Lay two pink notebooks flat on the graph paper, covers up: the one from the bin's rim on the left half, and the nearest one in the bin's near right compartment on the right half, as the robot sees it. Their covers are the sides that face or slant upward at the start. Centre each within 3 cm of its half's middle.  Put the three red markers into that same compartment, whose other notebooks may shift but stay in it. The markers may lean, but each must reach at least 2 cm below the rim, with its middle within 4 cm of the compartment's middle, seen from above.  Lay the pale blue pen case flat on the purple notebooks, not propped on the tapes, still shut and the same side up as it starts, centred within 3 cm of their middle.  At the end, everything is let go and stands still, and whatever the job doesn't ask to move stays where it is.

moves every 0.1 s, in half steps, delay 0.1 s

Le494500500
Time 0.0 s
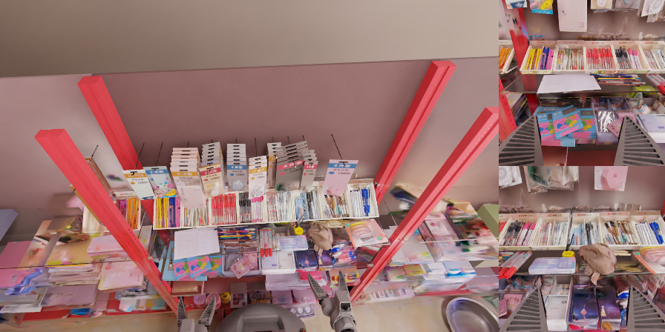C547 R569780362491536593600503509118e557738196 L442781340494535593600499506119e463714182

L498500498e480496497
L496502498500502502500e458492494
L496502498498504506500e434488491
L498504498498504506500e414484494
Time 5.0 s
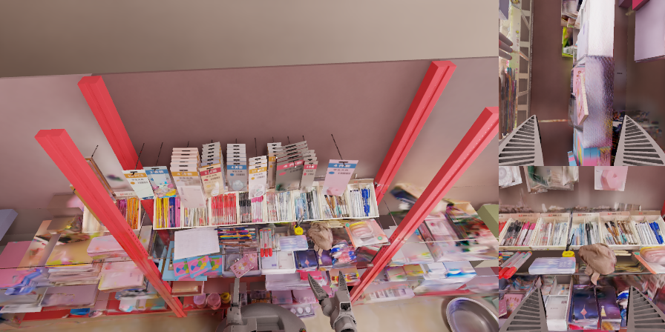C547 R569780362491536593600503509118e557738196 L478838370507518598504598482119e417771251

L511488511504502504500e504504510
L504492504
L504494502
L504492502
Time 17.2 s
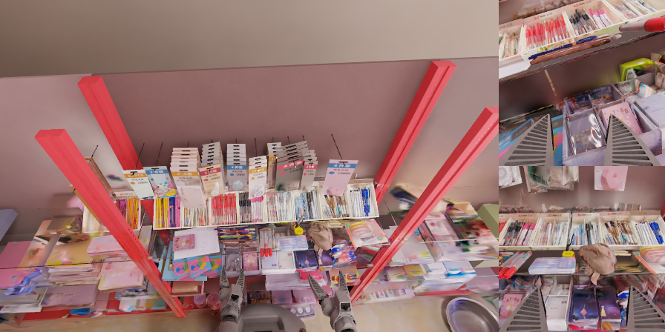C547 R569780362491536593600503509118e557738196 L473820385497528596596526495082e425770234

L542530534505492482500
L552536541505492480500
L533520530503494488500
L529518529503494488506
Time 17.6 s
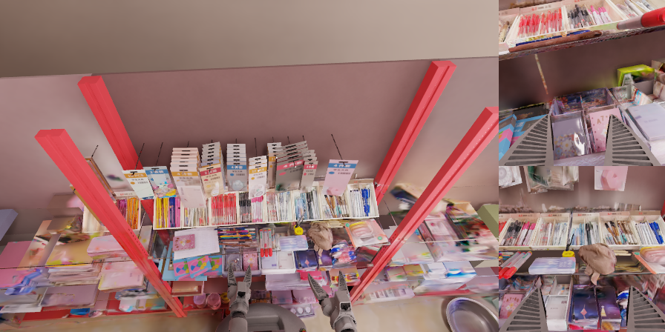C547 R569780362491536593600503509118e557738196 L480825391496526597599516500082e433775240

L537526530505494486506
L538526532505494486500
L531520528503496488500
L523514521502496490500
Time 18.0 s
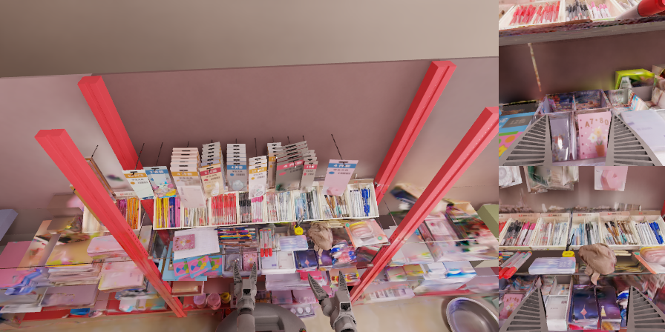C547 R569780362491536593600503509118e557738196 L487830396495524597600508504087e440778246

L519512515502496492500
L517510513502498494500
L513508513502498494500
L511508511
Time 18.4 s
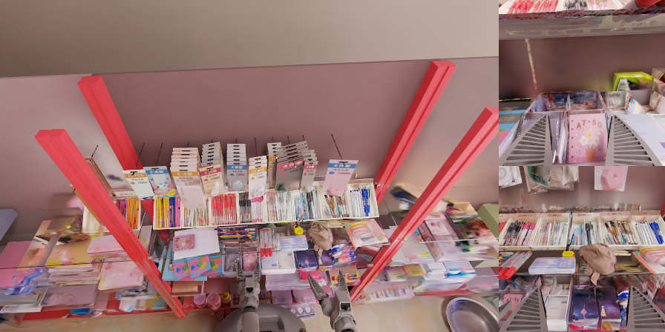C547 R569780362491536593600503509118e557738196 L490832399494522597600503505087e443779251

L512508509500498496500
L510506506
L510506506500498496500
L508506506500498494500
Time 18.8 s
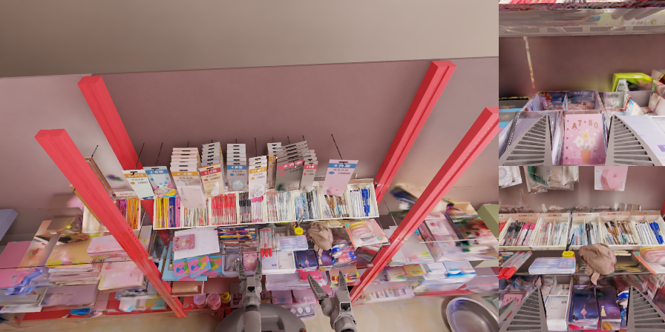C547 R569780362491536593600503509118e557738196 L492833401494522597600501506087e445780253

L508506506
L504504504
hold
hold
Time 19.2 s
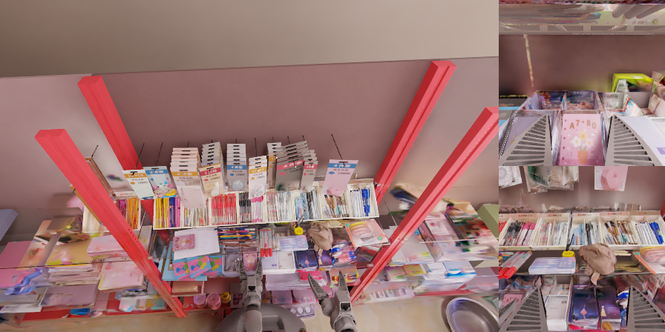C547 R569780362491536593600503509118e557738196 L492834401493522597600500507087e446780254

hold
hold
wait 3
L501506522
L502514542
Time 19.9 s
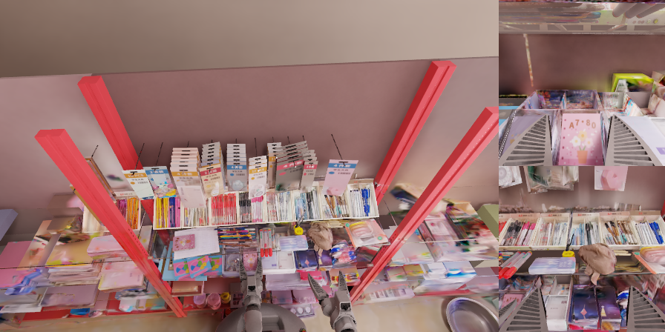C547 R569780362491536593600503509118e557738196 L493834402493522597600499507087e447780255

L497514556
L495516556
L496514546
L496514534
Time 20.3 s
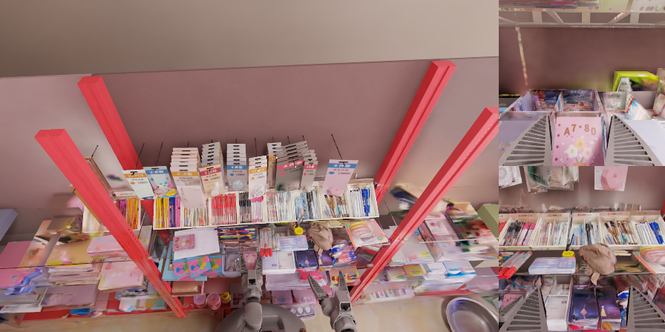C547 R569780362491536593600503509118e557738196 L493838411494522597600499507087e449780264

L495506520
L496500508
L496500502
L496500502
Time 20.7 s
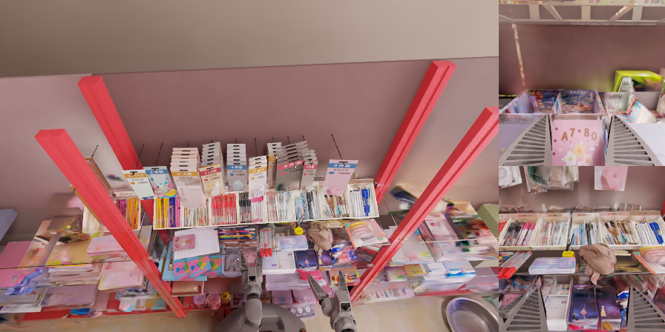C547 R569780362491536593600503509118e557738196 L493839414494522597600499507087e450780268

L494500502
L494500502500500500471
L498500500500500500471
L498500500500500500486
L498500500500500500490
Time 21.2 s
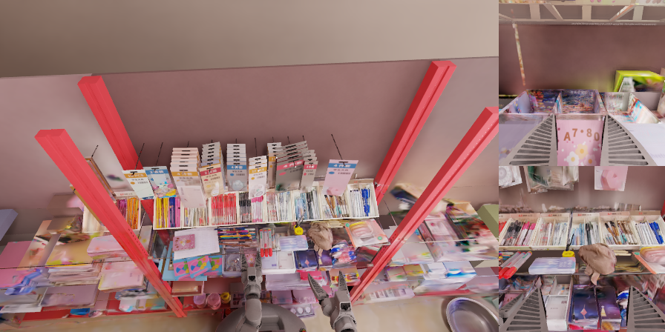C547 R569780362491536593600503509118e557738196 L493840414494522597600499507069e450780268

L498500500500500500490
L498500500500500500490
L500486500
L500472498
L500458498
L498454498
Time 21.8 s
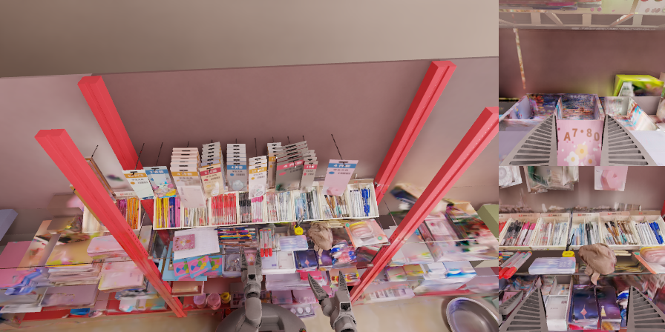C547 R569780362491536593600503509118e557738196 L493835415494522597600498507069e449780266

L498436498
L498422498
L498430498
L498448498
